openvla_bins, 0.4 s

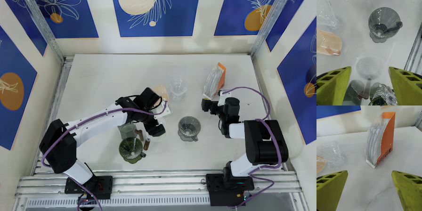R 284 -28 1045, -13 -54 83, 99 0 15, 93. L 0 77 918, 45 30 84, 38 79 -49, 76. Camera 967, -1 -51 -86

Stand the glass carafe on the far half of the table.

128 128 128 128 128 128 255 130 126 126 129 129 128 96
